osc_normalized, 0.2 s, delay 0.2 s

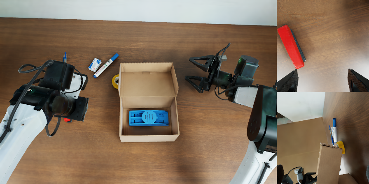R 473 -187 90, 40 91 -13, -20 -6 -98, 98. L 296 194 138, 29 -6 -96, -21 -98 0, 56. Camera 58 6 811, 40 -1 -91, 3 -100 2

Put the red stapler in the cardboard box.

[0.000, 0.000, 0.000, 0.000, 0.000, 0.000, -1.00, 0.009, 0.079, -0.040, 0.002, 0.012, 0.113, -0.14]
